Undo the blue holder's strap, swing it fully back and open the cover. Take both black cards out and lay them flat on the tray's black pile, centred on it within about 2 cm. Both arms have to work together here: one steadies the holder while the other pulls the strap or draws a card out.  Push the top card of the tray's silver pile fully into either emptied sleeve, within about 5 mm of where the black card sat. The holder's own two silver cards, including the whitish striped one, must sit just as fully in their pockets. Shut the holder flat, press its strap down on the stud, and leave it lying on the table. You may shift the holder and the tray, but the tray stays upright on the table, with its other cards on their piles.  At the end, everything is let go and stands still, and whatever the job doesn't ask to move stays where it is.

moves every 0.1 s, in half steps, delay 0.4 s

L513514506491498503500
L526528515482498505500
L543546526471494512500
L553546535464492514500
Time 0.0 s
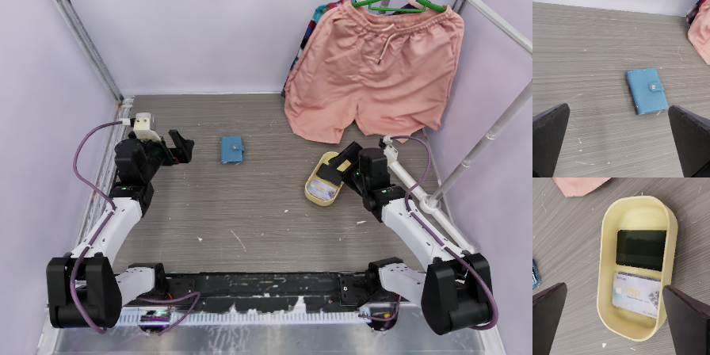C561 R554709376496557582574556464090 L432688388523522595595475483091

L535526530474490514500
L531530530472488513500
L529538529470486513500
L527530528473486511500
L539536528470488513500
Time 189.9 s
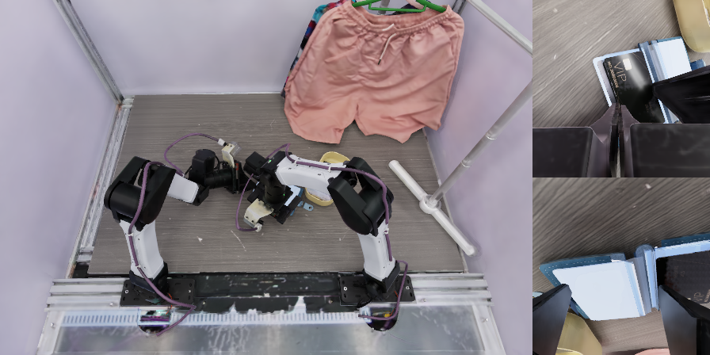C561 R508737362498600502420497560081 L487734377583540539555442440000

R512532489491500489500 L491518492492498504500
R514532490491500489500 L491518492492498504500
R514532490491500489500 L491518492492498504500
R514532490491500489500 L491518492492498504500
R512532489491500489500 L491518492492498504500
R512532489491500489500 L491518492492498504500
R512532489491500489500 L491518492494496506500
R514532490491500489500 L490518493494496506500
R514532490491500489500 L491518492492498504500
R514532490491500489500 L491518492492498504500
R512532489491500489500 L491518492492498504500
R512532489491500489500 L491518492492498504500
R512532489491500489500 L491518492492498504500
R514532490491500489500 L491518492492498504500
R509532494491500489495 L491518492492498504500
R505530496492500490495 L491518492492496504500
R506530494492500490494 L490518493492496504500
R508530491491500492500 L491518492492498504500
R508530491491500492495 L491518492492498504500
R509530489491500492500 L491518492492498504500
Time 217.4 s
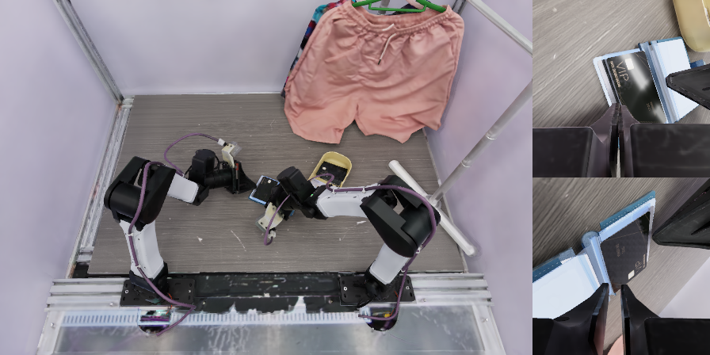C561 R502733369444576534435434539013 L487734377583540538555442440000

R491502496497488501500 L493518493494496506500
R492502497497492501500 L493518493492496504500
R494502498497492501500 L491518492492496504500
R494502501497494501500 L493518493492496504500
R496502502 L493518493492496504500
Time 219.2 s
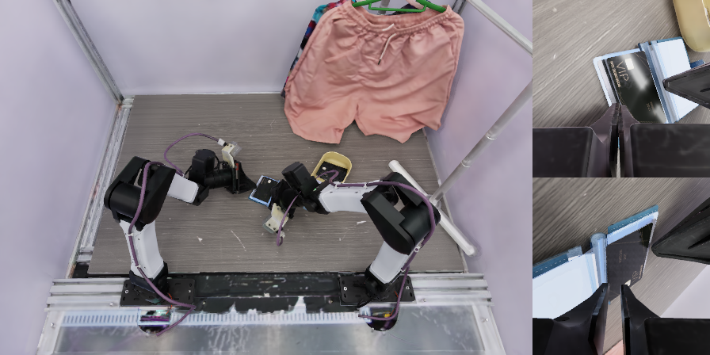C561 R501734368440576524430435530013 L487734377583540538555442440000

R494508508 L493516493494496506500
R496512507 L493518493492496504500
R497512505 L493518493492496504500
R499512502 L493518493492496504500
R501512503 L493518493492496504500
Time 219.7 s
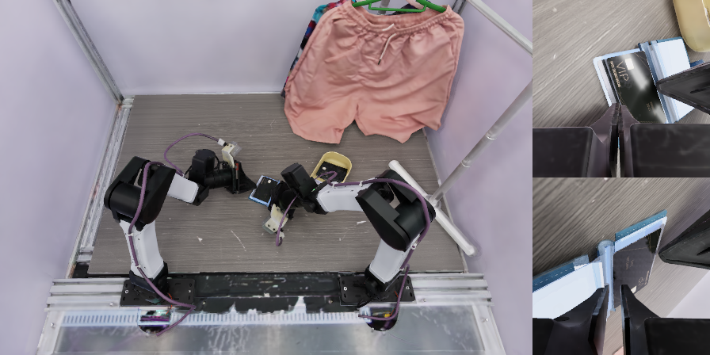C561 R501736368440576524430435530013 L487734377583540538555442440000

R501512503 L493518493494496506500
R501512503 L493518493492496504500
R499512502 L493518493492498504500
R499512502 L493518493492496504500
R501512503 L493518493492496504500
R501512503 L493518493492496504500
R499512502 L493518493494496506500
R499512502 L493518493492496504500
R501512503 L493518493492496504500
R501512503 L493518493494496506500
R498510503 L493518493492496504500
R495508504 L491518492492496504500
R491506506 L493518493494496506500
R488504507 L493518493492496504500
R486502507 L493518493492496504500
R483500511 L493518493492496504500
R485500512 L493518493494496506500
R487500513 L493518493494496506500
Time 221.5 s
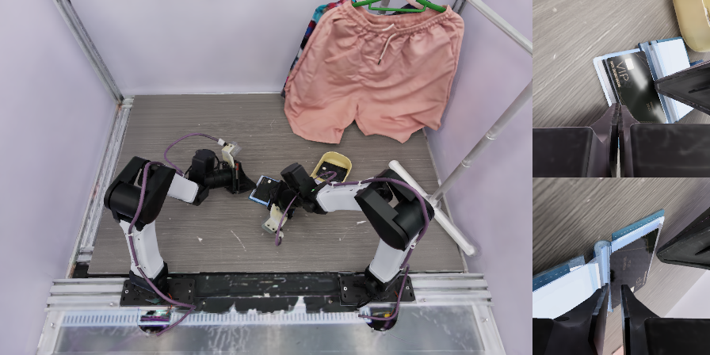C561 R500736369440576524430435530013 L487734377583540538555442440000

R487502513 L493518493492496504500
R487500513 L493518493492496504500
R487500513 L493518493492498504500
R487500513 L493518493494496506500
R487500513 L493518493494496506500
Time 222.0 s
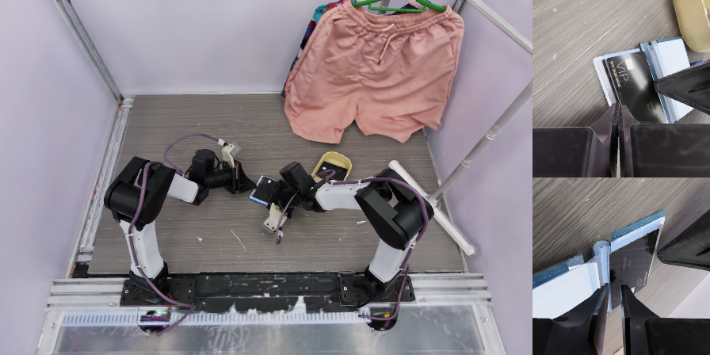C561 R500736369441577523429436531014 L487734377583540538555442440000

R487500513 L493518493492496504500
R487500513 L491518492492496504500
R487500513 L493518493492496504500
R487500513 L493518493492496504500
R487500513 L493518493492496504500
R487500513 L493518493492496504500
R488504511 L493518493492498504500
R489508509 L493518493492496504500
R489508509 L493518493494496506500
R489508509 L493518493492496504500
R492508509 L493518493492496504500
R492510509 L493518493492496504500
R492510509505502503495 L493516493494496506500
R493510507505502503495 L493516493494496506500
R493510507505502503495 L493518493492496504500
R490508508504502505500 L493518493492496504500
R490508508506502506500 L493518493492496504500
R489506509506500506500 L493518493492496504500
R487508508506500506495 L493518493492496504500
R487506508506500506495 L493518493492496504500
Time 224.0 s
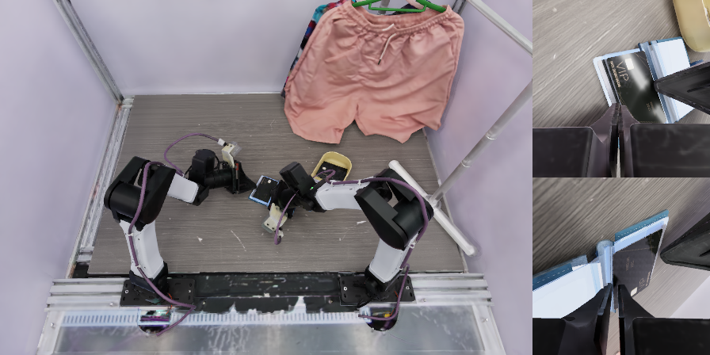C561 R501737368441578523429437532008 L487734377583540538555442440000

R486506507506500506500 L493518493494496506500
R491506503 L493518493492496504500
R491506503 L493518493492496504500
R491506503 L493518493492496504500
R492506504 L493518493492496504500
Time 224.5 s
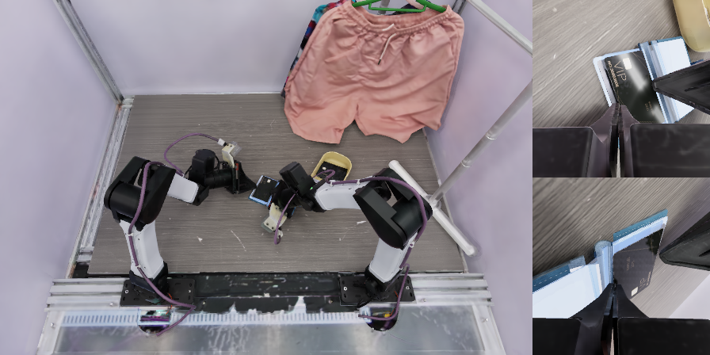C561 R500737369441577524429436531002 L487734377583540538555442440000

R492506504 L493518493494496506500
R492506504 L493518493494496506500
R491506503 L493518493492496504500
R491506503 L493518493492496504500
R491506503 L493518493492496504500
R492506504 L493518493494496506500
R492506504 L493518493494496506500
R492506504 L493518493492496504500
R491506503 L493518493492496504500
R491506503 L493518493492498504500
R491506503 L493518493494496506500
R492506504 L493518493494496506500
R492506504 L493516493492496504500
R492506504 L493518493492496504500
R496506502 L493518493492496504500
R500504500 L493518493494496506500
R502504497 L493518493492496504500
R503504495 L493518493492496504500
R506504494 L493518493492496504500
R509504494 L493518493492496504500
R510504492 L493518493494496506500
R513504492 L493518493492496504500
R516504491 L493518493492496504500
R518504488 L493518493492496504500
R518504488 L493518493494496506500
R517504489 L493518493494496506500
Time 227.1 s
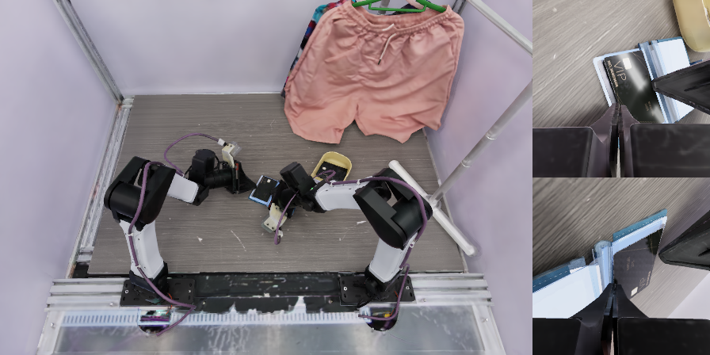C561 R500737369440577524430436531002 L487734377583540538555442440000

R517504489 L493518493492496504500
R517504489 L493518493492496504500
R517504489 L493518493494496506500
R514504490 L493518493494496506500
R513504492 L493518493492496504500
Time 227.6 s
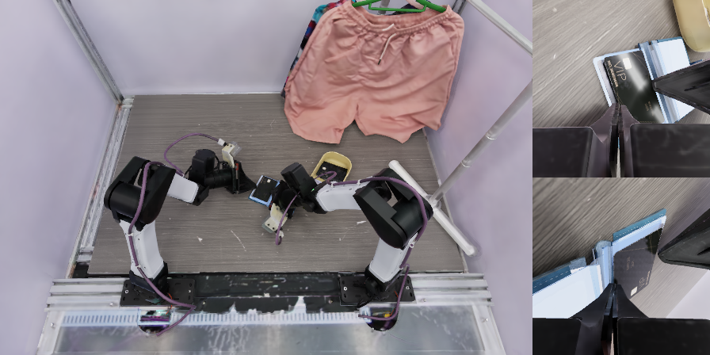C561 R501737369439575524431434530002 L487734377583540538555442440000

R508506496 L493518493492496504500
R505506496 L493518493494496506500
R504506498 L493518493494496506500
R504506498 L493518493492496504500
R504506498 L493518493492496504500
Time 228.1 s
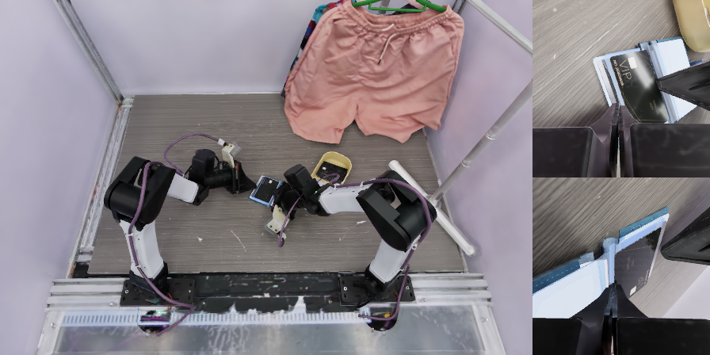C561 R502737368439575525431434529002 L487734377583540538555442440000

R504506498 L493518493492496504500
R504506498 L493518493494496506500
R504504498 L493518493494496506500
R504504498 L493518493492496504500
R504504498 L493518493492496504500
R503504499 L493518493492496504500
L493518493494496506500
R500502500500500500514 L493518493494496506500
R499500502498500499506 L493518493492496504500
R496498502500500500506 L493518493492496504500
R493496503 L493518493494496506500
R492494504 L493518493494496506500
R492494504 L493518493492496504500
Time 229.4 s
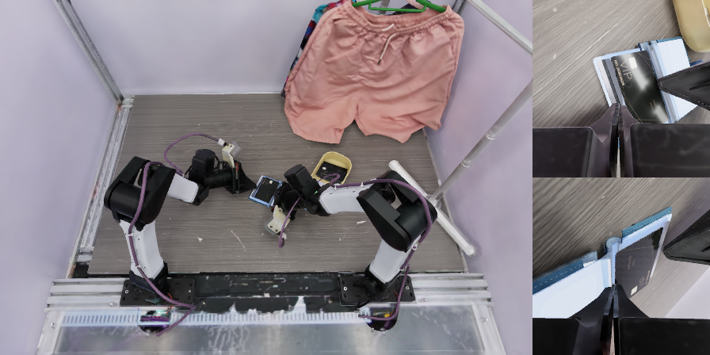C561 R502737368439575525431434529006 L487734377583540538555442440000

R492494504 L493518493492496504500
R492494504 L493518493494496506500
R489496505 L493518493494496506500
R488496507 L493518493494496506500
R487500506 L493518493492496504500
R486504507 L493518493492496504500
R486508507 L493518493492496504500
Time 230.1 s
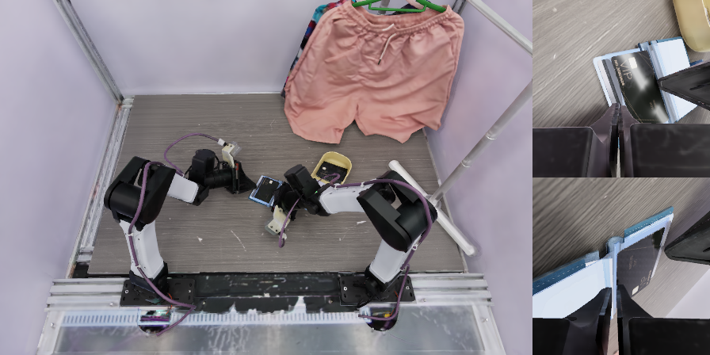C561 R503737368440576525430435530007 L487734377583540538555442440000

R486510507 L493518493494496506500
R486510507 L493518493494496506500
R486510507 L493518493492496504500
R486510507 L493518493492496504500
R487510508 L493518493494496506500
R487510508 L493518493494496506500
R489510509 L493516493492496504500
R487510508 L493518493492496504500
R487510508 L493518493494496506500
R487510508 L493518493494496506500
R487510508 L493518493492496504500
R489510509 L493518493492496504500
R487510508 L493518493494496506500
R487510508 L493518493494496506500
R487504508502500501505 L493518493492496504500
R490498508502500501505 L493518493492496504500
R490494508502500501506 L493518493494496506500
R492490504 L493518493494496506500
R492492504 L493518493492496504500
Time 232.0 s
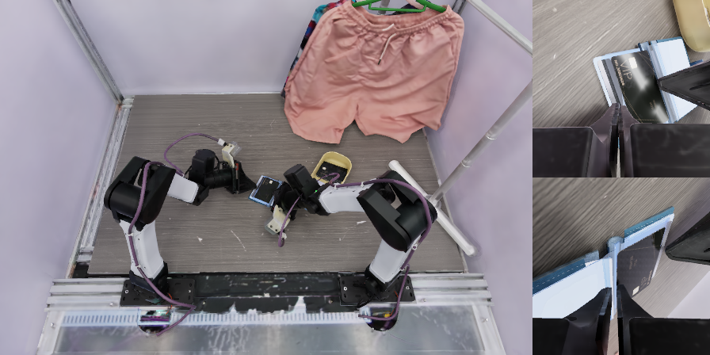C561 R503737368440576524430435530007 L487734377583540538555442440000

R492492504 L493518493492496504500
R494494506 L493518493494496506500
R494494506 L493518493494496506500
R492496504 L493518493492496504500
R492498504 L493518493492496504500
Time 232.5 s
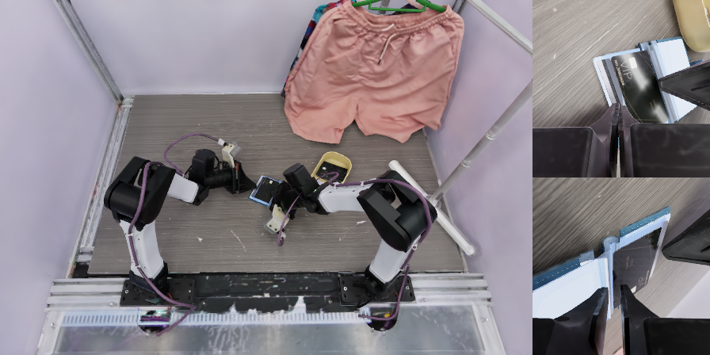C561 R502737368440576524430435530013 L487734377583540538555442440000

R492502504 L493516493494496506500
R493504507 L493518493494496506500
R493508507 L493518493492496504500
R493510507 L493518493492496504500
R491510506 L493518493494496506500
R491510506 L493518493494496506500
R493510507 L493518493492496504500
R493510507 L493518493492496504500
R493510507 L493518493494496506500
R491510506 L493518493494496506500
R491510506 L493518493492496504500
R491510506 L493518493492496504500
R493510507 L493518493494496506500
R493510507 L493518493494496506500
R493510507 L493518493494496506500
R491510506 L493518493492496504500
R491510506 L493518493492496504500
R495502504 L493518493494496506500
R498496503 L493518493494496506500
R501488503 L493518493492496504500
R502484501 L493518493492496504500
R500484500 L493518493494496506500
R498484499 L493518493494496506500
R498484499 L493518493492496504500
R498484499 L493518493492496504500
R497488501 L493518493494496506500
R493490503 L493518493492496504500
R492494504 L493518493492496504500
R489496505 L493518493492496504500
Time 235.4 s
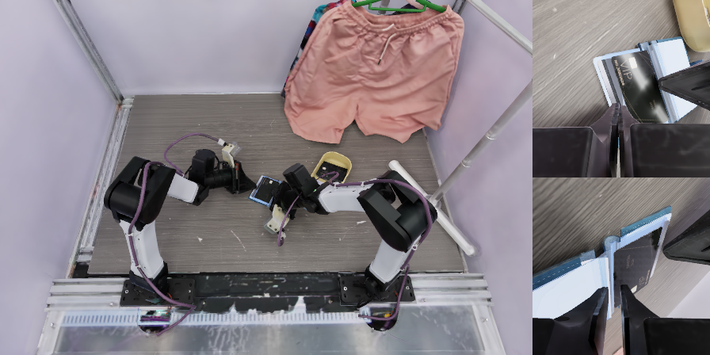C561 R502736368440577524430436531013 L487734377583540538555442440000

R488500507 L493518493494496506500
R488502507 L493518493494496506500
R489506509 L493518493492496504500
R489510509 L493518493492496504500
R489510509 L493518493492496504500
R489510509 L493518493492496504500
R489510509 L493518493494496506500
R489510509 L493518493494496506500
R489510509 L493518493492496504500
R489510509 L493518493492496504500
R489510509 L493518493494496506500
R489510509 L493518493494496506500
R489510509 L493518493494496506500
R489510509 L493518493494496506500
R489510509 L493518493492496504500
R489510509 L493518493492496504500
R489510509 L493518493494496506500
R489510509499500497500 L493518493494496506500
R487510508497500491500 L493518493492496504500
R487512508492500480500 L493518493492496504500
R487512508490500472500 L493518493492496504500
R491512506488500471500 L493518493492496504500
R493512503490498472500 L493518493494496506500
R496512499492498480500 L493518493494496506500
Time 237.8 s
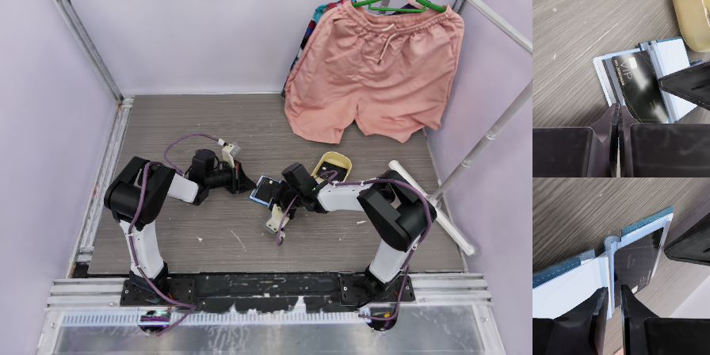C561 R502737368443579523428438532013 L487734377583540538555442440000

R497512501494498484500 L493516493494496506500
R496510499497498491500 L493518493492496504500
R496510499497498493500 L493518493492496504500
R496510499 L493518493494496506500
R496510499 L493518493494496506500
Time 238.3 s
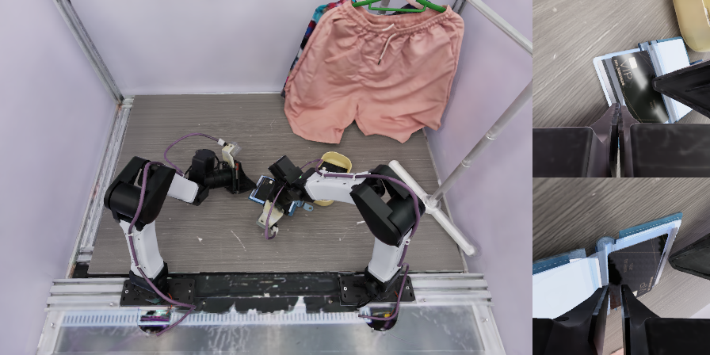C561 R501737369458589518419454536013 L487734377583540538555442440000

R494510501 L493518493492496504500
R494508501 L493518493492496504500
R494508501 L493518493494496506500
R494508501 L493518493494496506500
R496508499 L493518493492496504500
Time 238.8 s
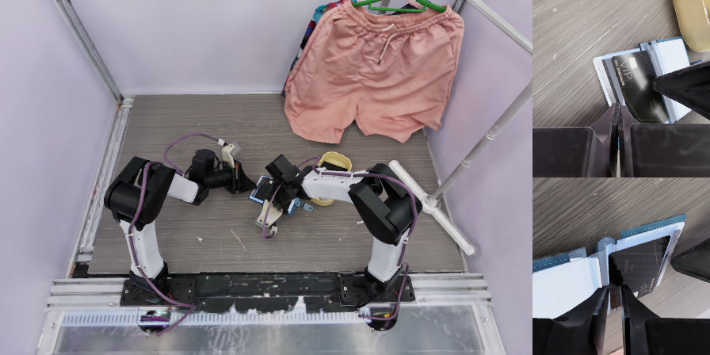C561 R501737369460590517418456536013 L487734377583540538555442440000

R494508501 L493518493492496504500
R494508501 L493518493494496506500
R494508501 L493518493494496506500
R496508499 L493516493494496506500
R494508501 L493518493492496504500
R494508501 L493518493492496504500
R500512500501498506500 L493518493494496506500
R504514498501498506500 L493518493492496504500
R505514496501498506500 L493518493494496506500
R502516494502496508500 L493518493492496504500
R504516493503496509500 L493516493492496504500
R504516493503496509500 L493518493494496506500
R504516493502496511500 L493518493494496506500
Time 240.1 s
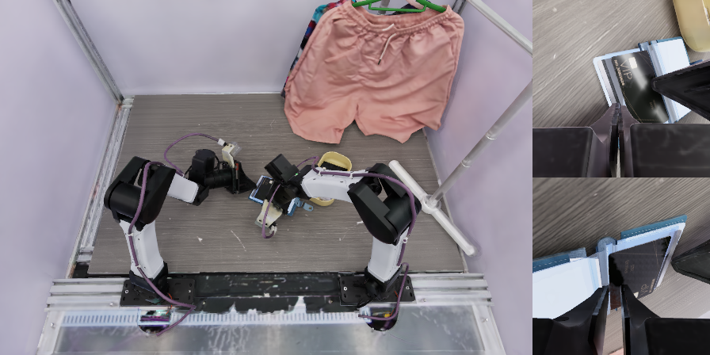C561 R501737369461590517417457536013 L487734377583540538555442440000

R506516492501496510495 L493518493492496504500
R506516492501496510495 L493518493492496504500
R506518492499496512495 L493518493492496504500
R503516492501496513500 L493518493494496506500
R503516492501496513495 L493518493494496506500
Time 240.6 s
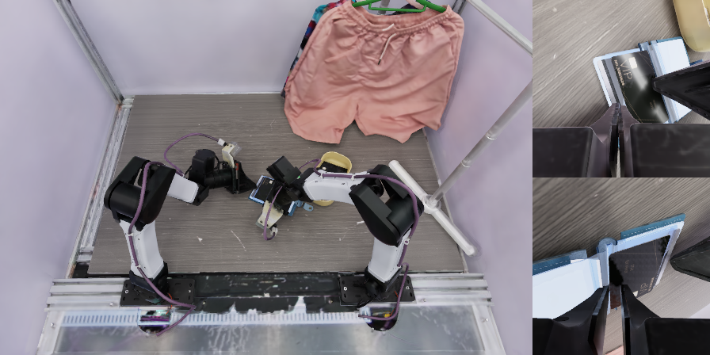C561 R501737369458589519419454535013 L487734377583540538555442440000

R503516492502496511494 L493518493492496504500
R503516492501496510494 L493518493492496504500
R507516490499496509495 L493518493494496506500
R507516490497496508495 L493518493492496504500
R505516489498496506495 L493518493492496504500
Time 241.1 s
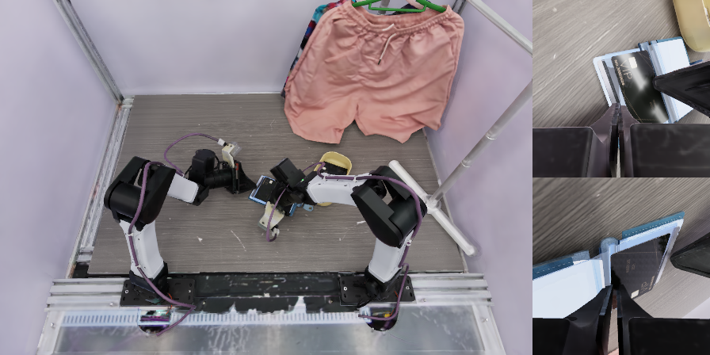C561 R502737369454586521421450534006 L487734377583540538555442440000

R505516489497496505496 L493518493494496506500
R505516489498496503496 L493518493494496506500
R507516490498496503496 L493518493494496506500
R507516490498496503496 L493518493492496504500
R505516489498496503496 L493518493492496504500
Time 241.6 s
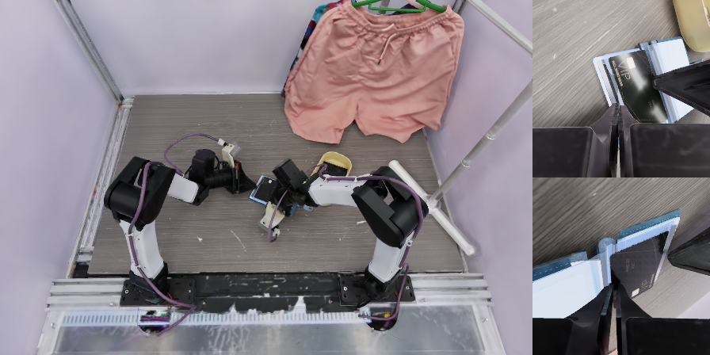C561 R501737369452585522422447534005 L487734377583540538555442440000

R505516489498496503496 L493518493494496506500
R507516490498496503496 L493518493494496506500
R505516489498496503496 L493518493492496504500
R505516489498496503496 L493518493492496504500
R505516489498496503496 L493518493494496506500
R505516489498496503496 L493518493494496506500
R507508490499496509496 L493518493492496504500
R507502493501496513496 L493518493492496504500
R511496491503496517496 L493518493492496504500
R514492490506496521496 L493518493494496506500
R519490489508496524496 L493518493494496506500
R523488487508496524496 L493518493494496506500
R521486487507498519497 L493518493492496504500
R521486487505498518497 L493518493492496504500
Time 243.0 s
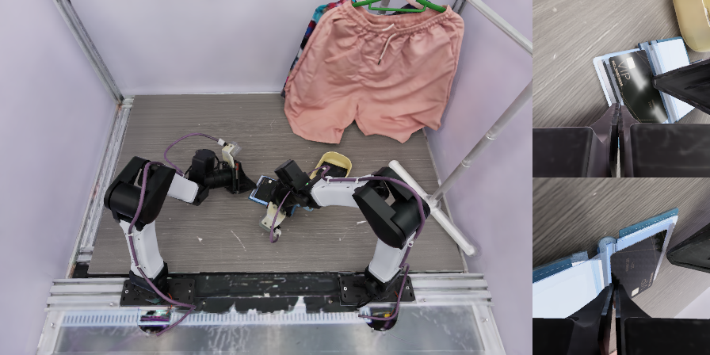C561 R502737369448582523425443533005 L487734377583540538555442440000

R519486486507498519498 L493518493494496506500
R519486486506498516498 L493516493494496506500
R519484486504498515498 L493518493492496504500
R521484487506498513498 L493518493492496504500
R519486489504498512498 L493518493494496506500
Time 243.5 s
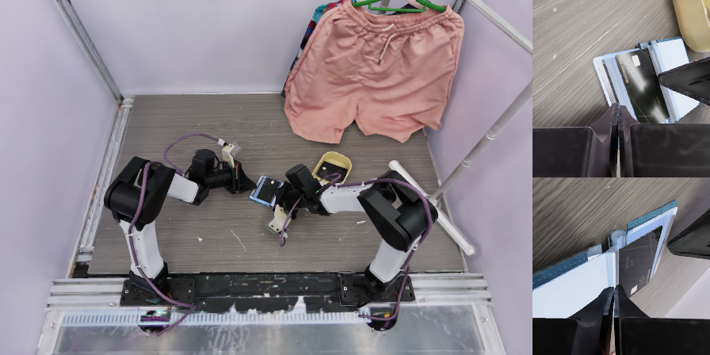C561 R504737368439575526431434530003 L487734377583540538555442440000

R517486489503498509498 L493518493494496506500
R508486491503498507498 L493518493494496506500
R506486492503498507498 L493518493492496504500
R506486492503498507498 L493518493492496504500
R506486492503498507498 L493518493494496506500
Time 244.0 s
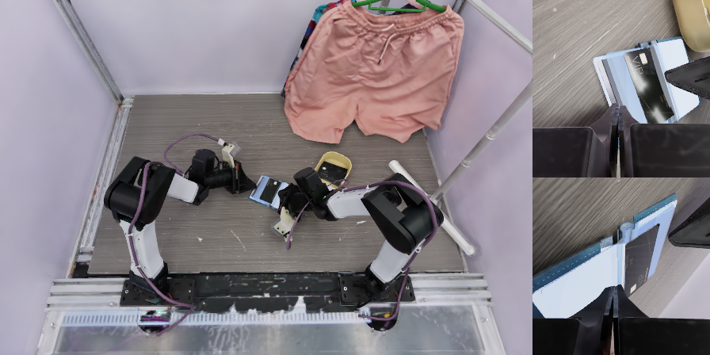C561 R506737367434570527436429528002 L487734377583540538555442440000

R504488493 L493518493494496506500
R502488497 L493518493492496504500
R496490502 L493518493492496504500
R493490503 L493518493494496506500
R493490503 L493518493494496506500
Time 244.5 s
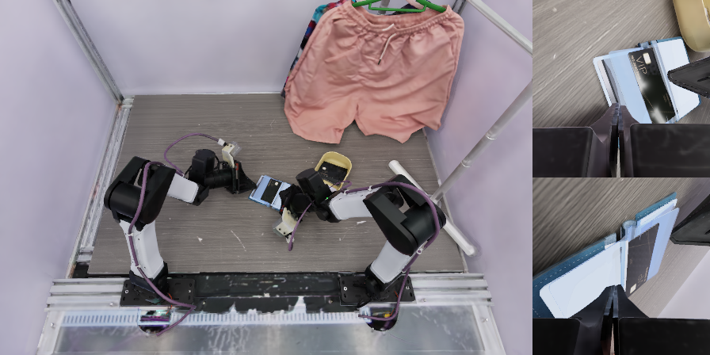C561 R507736366434570528436428528002 L487734377583540538555442440000

R493490503 L493518493492496504500
R493490503 L493518493494496506500
R495492504 L493518493494496506500
R495492504 L493518493492496504500
R495492504 L493518493492496504500
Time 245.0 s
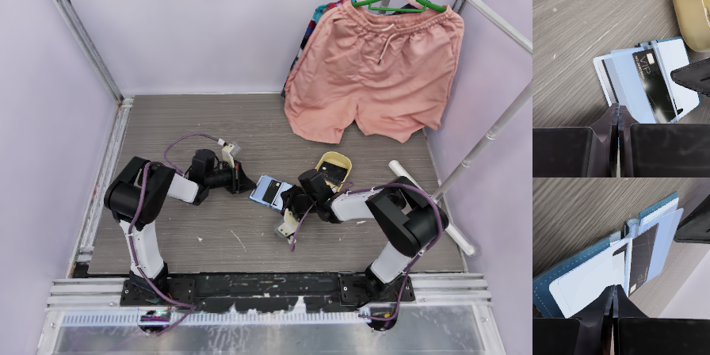C561 R508736366433569527437428528002 L487734377583540538555442440000

R495494504 L493518493494496506500
R495494504 L493518493494496506500
R495494504 L493518493494496506500
R495494504 L493518493492496504500
R495494504 L493518493494496506500
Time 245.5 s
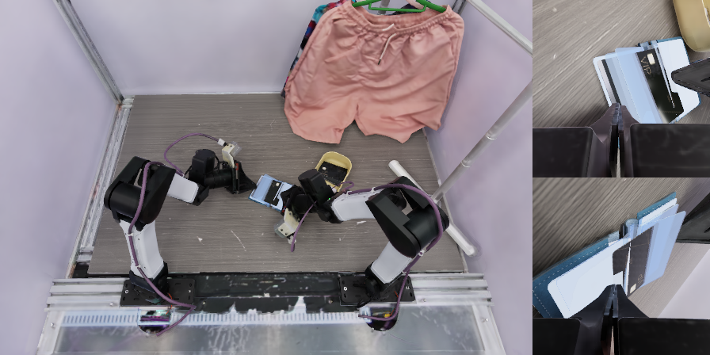C561 R508736366433569527437428528002 L487734377583540538555442440000

R495494504 L493518493494496506500
R495494504 L493518493494496506500
R498496503 L493518493494496506500
R498496503 L493518493494496506500
R498496503 L493518493494496506500
R498498503 L493518493492496504500
L493518493494496506500
L493518493494496506500
L493518493494496506500
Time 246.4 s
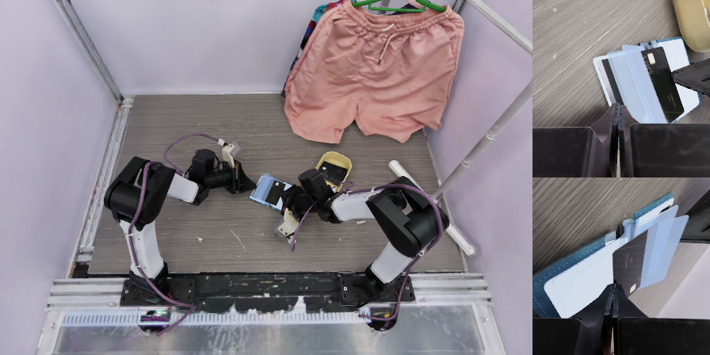C561 R508736366432568527437427528002 L487734377583540538555442440000

L493518493494496506500
L493518493492496504500
R507498497504500505499 L493518493492496504500
R514500493507500512499 L493518493494496506500
R523500487508500517499 L493518493494496506500
R531504482507500519499 L493518493494496506500
R531502482506500516499 L493518493492496504500
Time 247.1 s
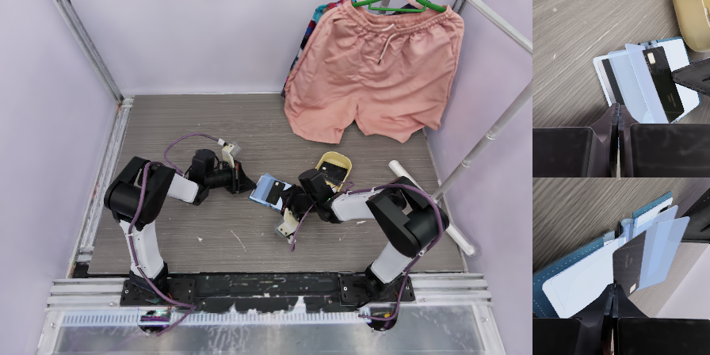C561 R507735366432568527438427527002 L487734377583540538555442440000

R524500485506500513499 L493518493494496506500
R522498486505500511499 L493518493494496506500
R518500488503500507499 L493518493492496504500
R518498488 L493518493492496504500
R519498489502500504499 L493518493494496506500
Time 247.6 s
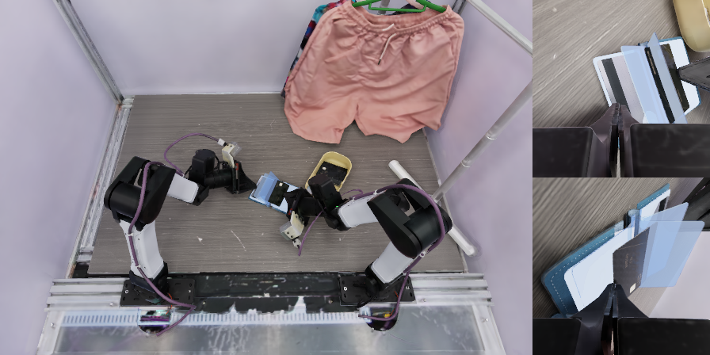C561 R511735365427561531445421525002 L487734377583540538555442440000

R523500487 L493518493494496506500
R521502487 L493518493492496504500
R514502490 L493518493494496506500
R510504492 L493518493494496506500
R510504492 L493518493494496506500
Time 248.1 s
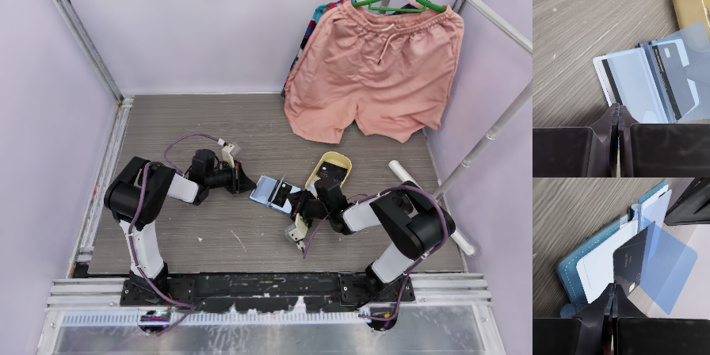C561 R513735364425558532448418524002 L487734377583540538555442440000

R510504492 L492516494494496506500
R510504492 L493518493494496506500
R507504493 L493518493492496504500
R505504496 L493518493494496506500
R502504497 L493518493494496506500
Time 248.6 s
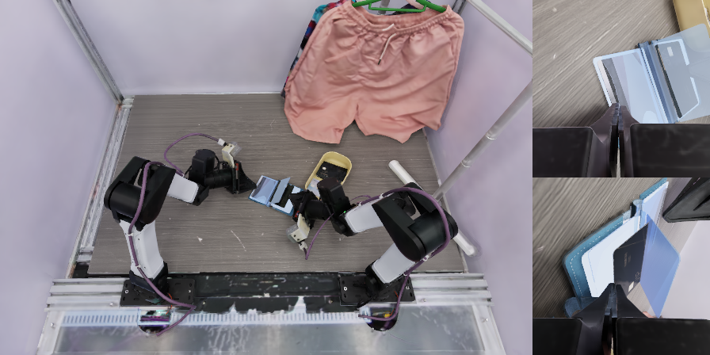C561 R514734363424557532448418523001 L487734377583540538555442440000

R501504498 L493518493494496506500
R501504498 L492518494494496506500
R501504498 L493518493492496504500
L493518493494496506500
R501504498 L493518493494496506500
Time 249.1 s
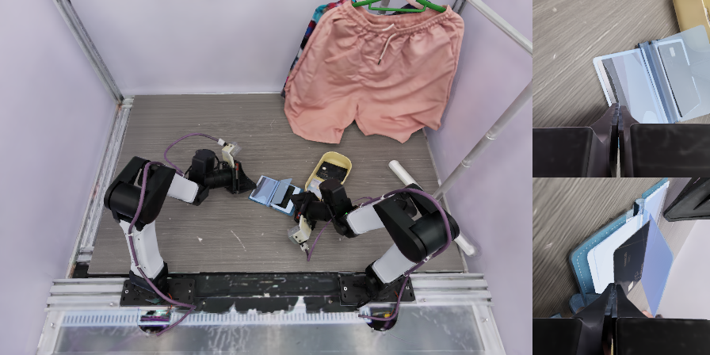C561 R515734362424556532449417523001 L487734377583540538555442440000

R501504498 L493518493494496506500
R501504498 L493518493492496504500
R501504498 L493518493492496504500
L493518493494496506500
L492490494494496506500
L493462493494496506500
L493440488492492504500
L497418486496486502500
L508418484507472497500
L520414484517460492500
L524414492525448488500
L528412504530440484500
L528400526536432478500
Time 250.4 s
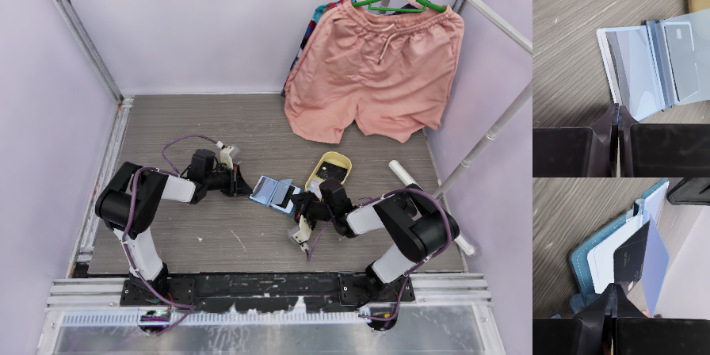C561 R515734362424556532449417522001 L484734371578552536563440450000

L527398528537430477500
L527398528535428476500
L528398526535426473500
L539402521534428470500
L547404517532432466500
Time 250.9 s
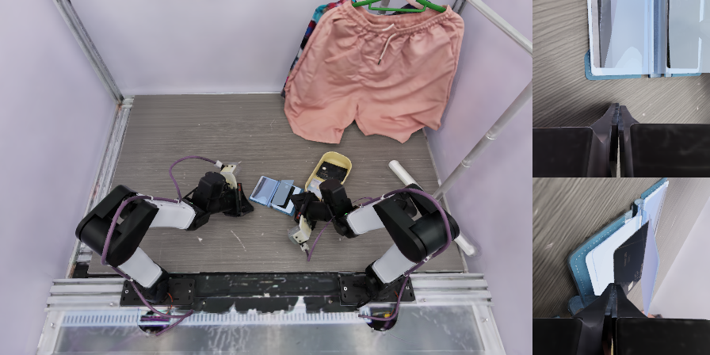C561 R515734362424556532449417522001 L485736357562560550578447467000

L567412515529446464500
L586418519525458462500
L589420528522468459500
L590424531518478459500
L582428533515482459500
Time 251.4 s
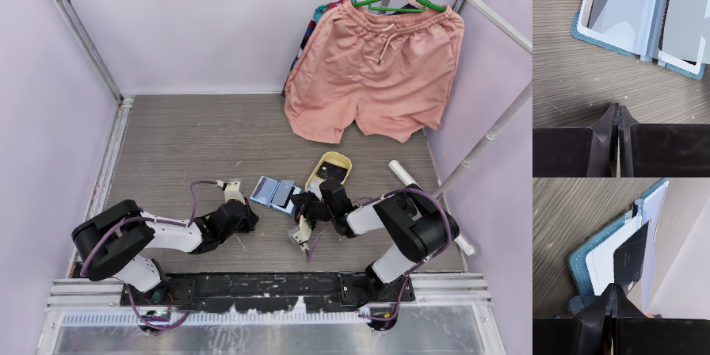C561 R515734362424556532449417522001 L489735349540559570589456485000

L578430549514486461500
L577430561514490461500
L557428566513492463500
L539426564512496464500
L514424562510496466500
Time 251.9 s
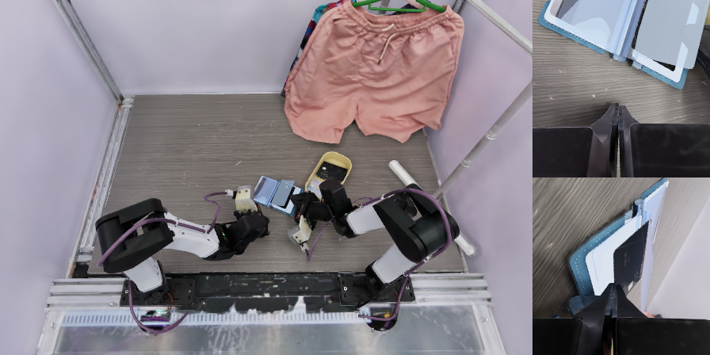C561 R515734362424556532449417522001 L497735348532554578590456493000

L499422559512498467500
L488422554514500468500
L484422549515500469500
L497422544517500471500
L506426542517502471500
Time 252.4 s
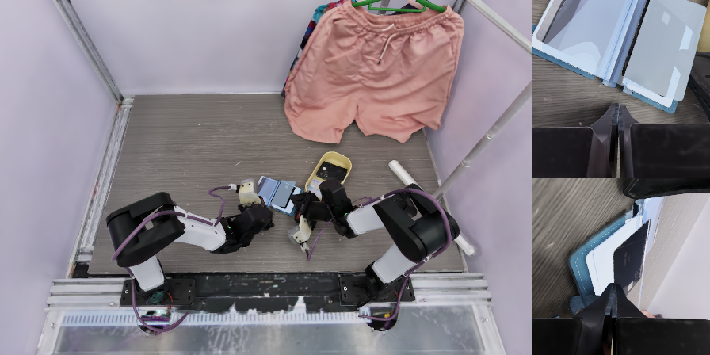C561 R515734362424556532448417523001 L498735355531554578589454497000

L509428540519502472500
L506430542519500472500
L506432542520498473500
L511432538519498474500
L511434538519498474500
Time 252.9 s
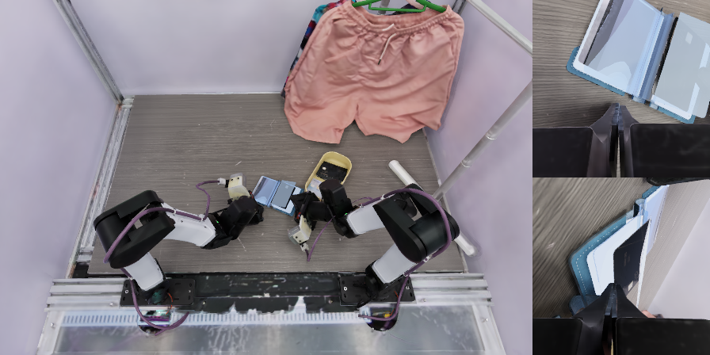C561 R516734362424556532448417523001 L492735358532555577588453497000

L508438539518498476500
L505440539518498476500
L502444540519496479500
L505444537519496479500
L508444534518496481500
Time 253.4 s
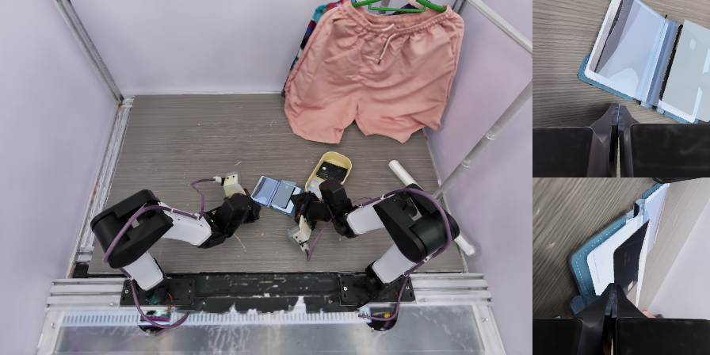C561 R516734362424556532448417523001 L489735360534554577587450496000

L509444533518496481500
L512444532518496481500
L512444532518496481500
L512444532517496482500
L514444529517496482500
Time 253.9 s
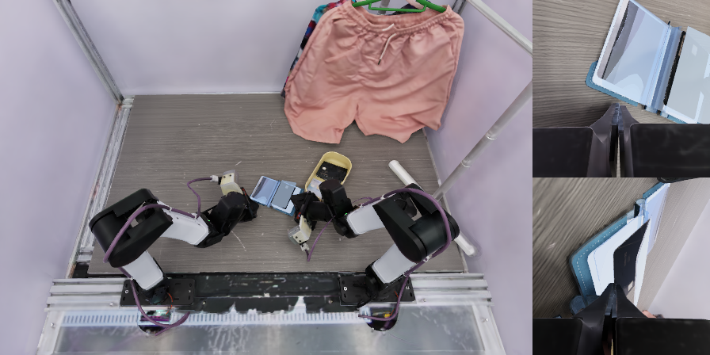C561 R516735362424557532448418523001 L488735361535553577586449496000

L518446524517498482500
L522446522515498481500
L523448520515498481500
L523450520515498481500
L521458516513498484500
